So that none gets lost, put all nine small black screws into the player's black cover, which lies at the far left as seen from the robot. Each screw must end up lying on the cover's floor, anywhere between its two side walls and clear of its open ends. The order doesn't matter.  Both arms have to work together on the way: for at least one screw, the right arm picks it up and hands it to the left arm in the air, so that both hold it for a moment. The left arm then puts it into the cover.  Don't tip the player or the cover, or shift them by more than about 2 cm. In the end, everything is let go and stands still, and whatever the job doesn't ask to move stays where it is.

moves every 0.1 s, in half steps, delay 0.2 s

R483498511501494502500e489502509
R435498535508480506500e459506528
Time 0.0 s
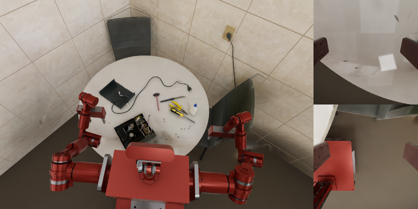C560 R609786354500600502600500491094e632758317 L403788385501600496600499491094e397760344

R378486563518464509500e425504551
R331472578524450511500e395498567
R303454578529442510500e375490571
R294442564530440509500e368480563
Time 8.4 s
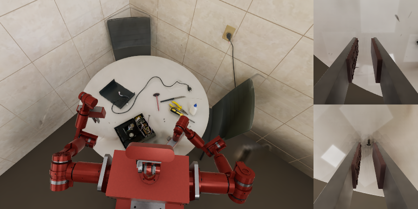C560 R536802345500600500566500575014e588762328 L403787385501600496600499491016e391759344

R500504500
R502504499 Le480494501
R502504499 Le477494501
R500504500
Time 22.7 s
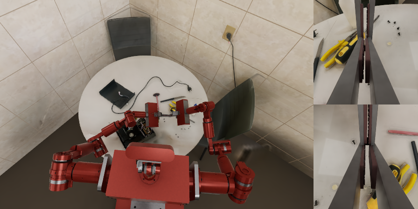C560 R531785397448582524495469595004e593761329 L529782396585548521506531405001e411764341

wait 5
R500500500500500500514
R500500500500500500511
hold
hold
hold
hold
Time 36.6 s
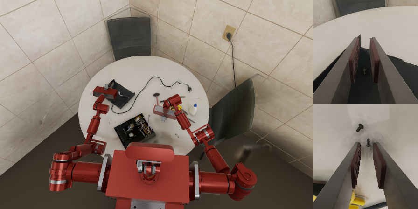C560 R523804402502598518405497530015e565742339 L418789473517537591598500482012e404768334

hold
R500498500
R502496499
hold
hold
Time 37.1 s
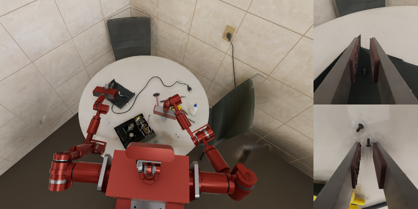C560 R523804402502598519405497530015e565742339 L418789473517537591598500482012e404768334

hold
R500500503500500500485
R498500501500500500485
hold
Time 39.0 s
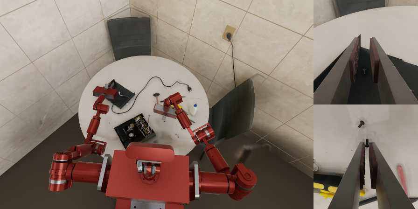C560 R523799402501598518406495533004e567742339 L418789473517537591598500482012e404768334

R495492491494542533496e538532493
R498486491490548539496e544536490
R505480493489550540496e548538486
R513476494487552541496e551538484
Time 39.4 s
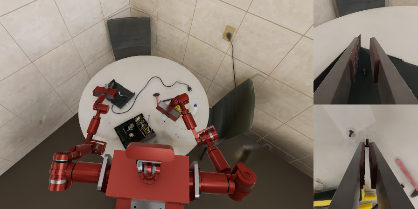C560 R521797401481597517424475560004e574748338 L418789473517537591598500482012e404768334

R521472494486554540496e552540478
R528470493485550538496e551536477
R529470492487544534496e548532476
R532472492487540529496e542528479
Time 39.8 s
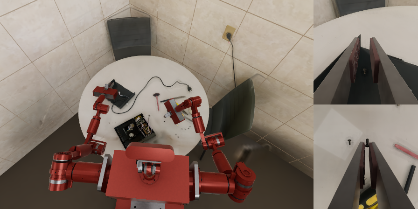C560 R525790399459589519463465586004e584755334 L418789473517537591598500482012e404768334

R529476492488532523496e535522479
R522484492493522516496e526516484
R513490494495512509496e517510489
R506496498497504503496e506502498
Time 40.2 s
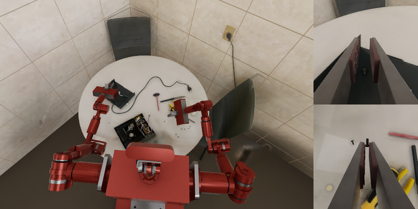C560 R530785397449583524491468594004e591760330 L418789473517537591598500482012e404768334

hold
hold
hold
hold
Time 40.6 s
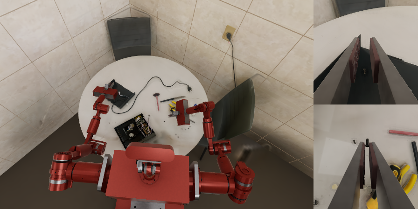C560 R531785397449582523493469595004e593761329 L418789473517537591598500482012e403768335

L513494500500502500500e500500500
L547480501504512502500e499498506
L591464498507524505500e499494511
L636452490506534508500e498490517
L669448473509542511500e496486521
L694448450510550512500e495486522
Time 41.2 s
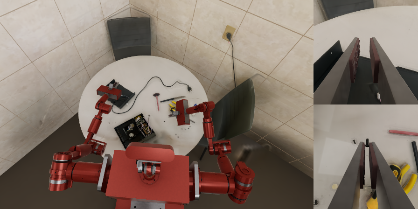C560 R531785397449583523493469595004e593761329 L436784471530536588594504466012e403767336

L708454423509556514500e497482525
L710466394508560516500e497482525
L707480365510562518500e499480524
L690496343507562518500e499480524
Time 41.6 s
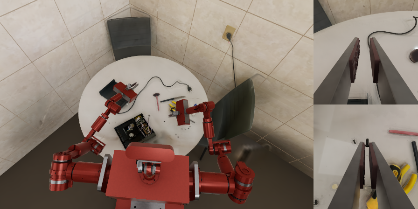C560 R531785397449583523493469595004e593761329 L481774455560535572571517432012e403763342

L663512329505562519500e501480523
L630524327505558519500e500484518
L598530335503550516500e500486516
L569530356503542513500e500488513
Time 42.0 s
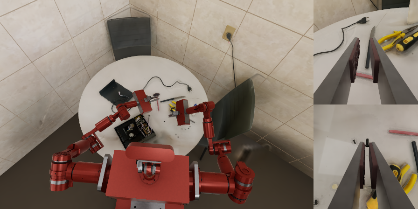C560 R531785397449583523493469595004e593761329 L517776420581542541531528409012e403759346

L544526392503532510500e500490510
L520516440499518506500e499494506
L506504479500506503500e500498503
hold
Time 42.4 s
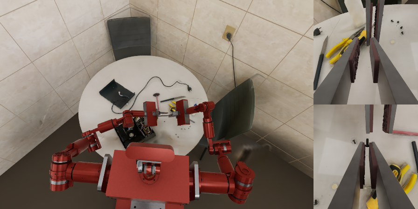C560 R531785397449583523493469595004e593761329 L527781396585548521506530405012e403757348

hold
hold
hold
L502502499
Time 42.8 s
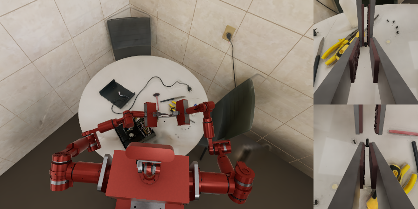C560 R531785397449583523493469595004e593761329 L527781396585548521506530405012e404758348

L503504500
L504504502e521522478
L506502501e526528471
L506504498
L504502499
L503502500
L503504500e519516479
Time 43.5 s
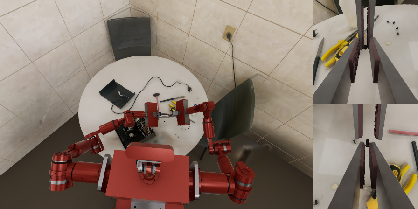C560 R531785397449582523493469595004e593761329 L529781396585548521506530405012e407761345

L503504500e522518477
L506504498
L506502501
hold
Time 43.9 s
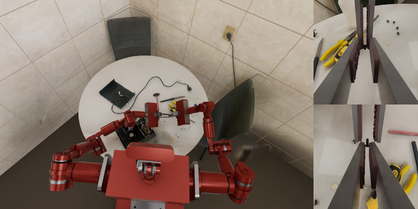C560 R531785397449582523493469595004e593761329 L529782396585548521506530405012e410762343

hold
hold
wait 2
L500500500500500500488
L500500500500500500488
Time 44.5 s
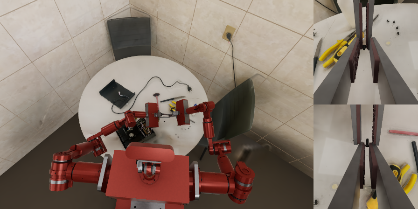C560 R531785397449582523493469595004e593761329 L530782396585548521506530405012e410763342

hold
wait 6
R498500501500500500514
R498500501500500500510
hold
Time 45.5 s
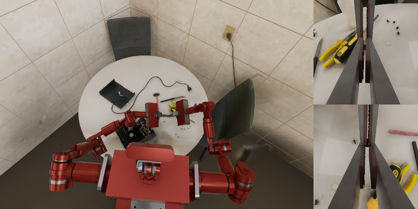C560 R531785397449583523493469595011e593761329 L530782396585548521506530405001e410763342

hold
hold
hold
hold
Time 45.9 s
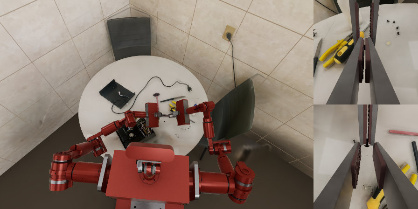C560 R531785397449583523493469595014e593761329 L530782396585548521506530405001e410762343

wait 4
L499478493
L497456487
L484430500
L473410517
L483446514
L495488504
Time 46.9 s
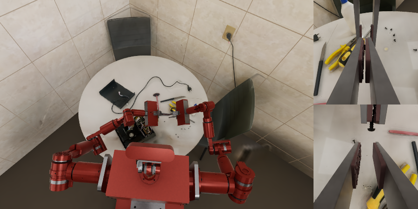C560 R531785397449583523493469595014e593761330 L527769396585548521506530405001e410760345

hold
hold
hold
hold
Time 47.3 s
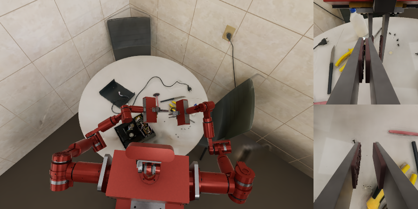C560 R531785397449583523493469595014e593761330 L526766397585548521506531405001e408758347

L492500519499494498500e497502497
L472496570497478493500e495508491
L437498631493458485500e492516484
L392508678489440480500e488522476
L346522697488428479500e486526470
L296542702490420478500e485528466
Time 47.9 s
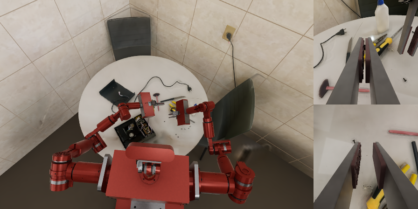C560 R531785397449583523493469595014e593761330 L513766422580542543536523410001e407761344

L263560675491422479500e485528463
L243574637492424484500e487526462
L235588599491428486500e488526460
L255590557494438489500e490522462
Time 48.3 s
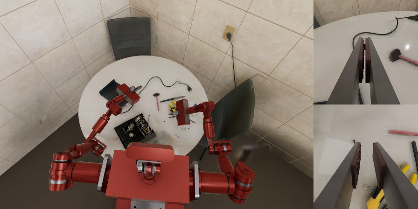C560 R531785397449583523493469595014e593761330 L463778461549536580584507446001e404767337

L292582523495450491500e492520465
L345566503496464495500e494514474
L413538498497480497500e497508487
L467514498500494500500e499502496
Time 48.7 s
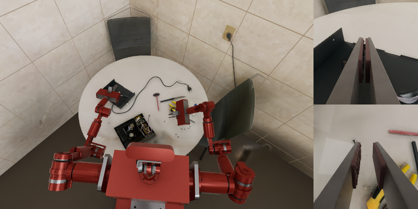C560 R531785397449583523493469595014e593761330 L418795468518537591598500481001e402770330

L494502499
hold
hold
hold
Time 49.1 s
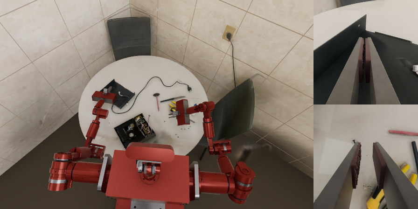C560 R531785397449583523493469595014e593761330 L414797468515537591599499484001e402771329

L500512500
L500522500
L500516500
L500508500
L500508500
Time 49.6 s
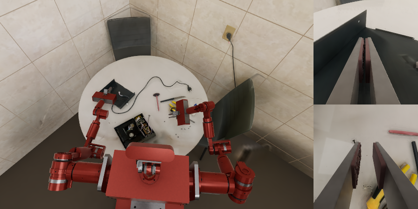C560 R531785397449583523493469595014e593761330 L414800468515537591599499484001e402771329

L500506500500500500514
L500502500500500500511
hold
hold
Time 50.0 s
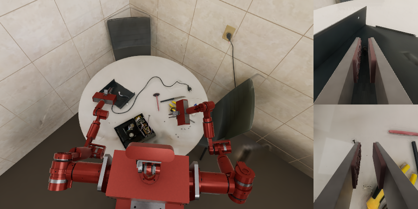C560 R531785397449583523493469595014e593761330 L414801468515537592599499484013e402771329

hold
hold
L500484500
L500468500
L500452500
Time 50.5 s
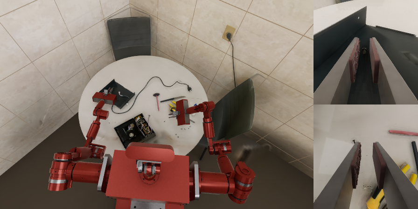C560 R531785397449583523493469595014e593761330 L414800468515538591599499484012e402771329

L500438500
L500462500
L500490500
hold
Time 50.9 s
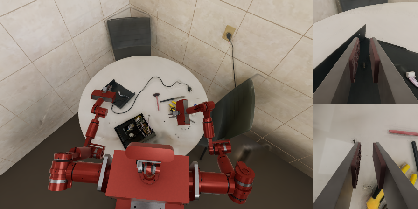C560 R531785397449583523493469595014e593761330 L414789468515536592599500483012e402771329

hold
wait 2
R496506501500498497500e496500501
R485518504500492490500e479488512
R474534509496484480500e461474524
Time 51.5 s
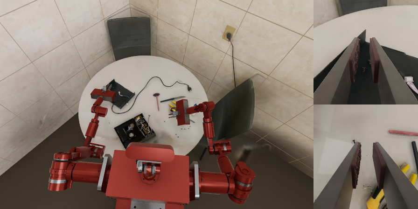C560 R531785397449583523494469595014e591759331 L414789468515537592599500483012e402771330

R466544509495476468500e444458535
R470548504496472460500e434448536
R477546498497468456500e430446531
R492538494497468456500e435446525
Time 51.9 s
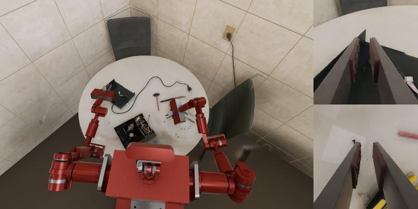C560 R525794399465593513472476593014e582753336 L414789468515537592599500483012e402771330

R505528493497470458500e441448520
R511516494498476466500e453458512
R507508497499486477500e469472507
R503502500501496492500e488490502
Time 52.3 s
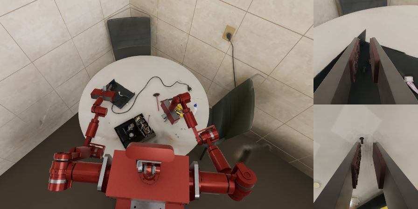C560 R525801397493600506448491585014e571744340 L414789468515537592599500484012e402771330

hold
hold
hold
hold
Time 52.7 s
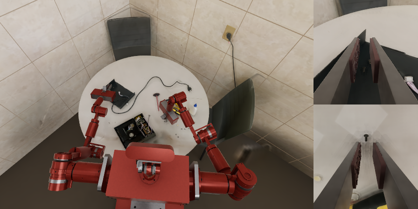C560 R526801397497600507446493584014e568741340 L414789468515537592599500484012e402771330

R500502500
R499504498
R499504498500498500500
R499504498
R500504500
R500504500
R499504498
R499506498
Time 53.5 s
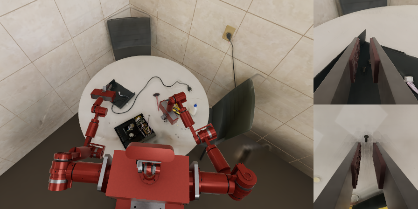C560 R526802397496600507445493583014e568742340 L414789468515537592599500484012e402771330

R500506500500498500500
R499504498
R499504498
R499504498
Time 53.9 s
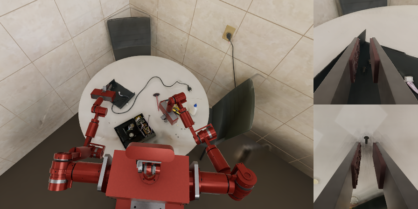C560 R526803397497600507444493583014e568742340 L414789468515537592599500483012e402771330

R500504500
R498506501
R498506501
R500504500
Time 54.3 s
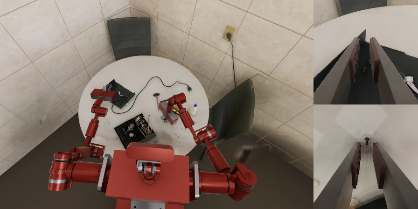C560 R525804397496600507444493583014e568742340 L414789468515537592599500484012e402771330

R500504500
R500506500
R500500500
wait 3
R500500500500500500485
R500500500500500500485
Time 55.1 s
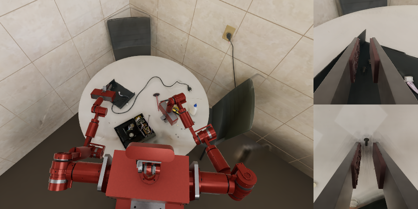C560 R525804397496600507444492583014e568742340 L414789468515537592599500484012e402771330

hold
hold
hold
R500492500
